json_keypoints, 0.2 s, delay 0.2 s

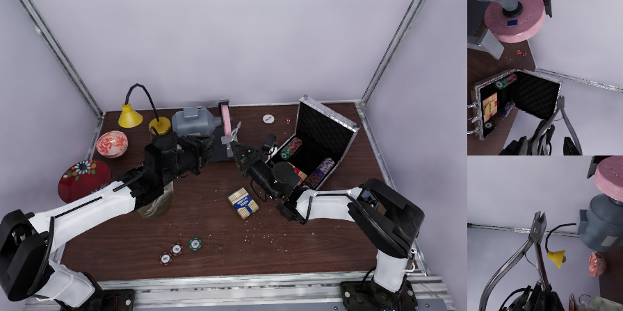R 377 -6 243, 77 62 14, 15 4 -99, 7. L 376 64 259, 73 -63 -28, 30 -8 95, 33. Camera -90 -2 882, 56 0 -83, -3 -100 -2
{"right": {"points": [284.6, -80.4, 225.2, 374.9, -6.2, 255.7, 378.9, -5.1, 229.4]}, "left": {"points": [288.8, 139.1, 293.0, 383.6, 61.5, 284.3, 368.0, 65.9, 234.2]}}

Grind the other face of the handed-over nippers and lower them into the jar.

{"right": {"points": [273.4, -71.2, 204.5, 355.7, 15.3, 219.9, 358.0, 14.4, 200.1]}, "left": {"points": [288.8, 139.1, 292.9, 383.6, 61.5, 284.0, 368.0, 65.9, 234.2]}}
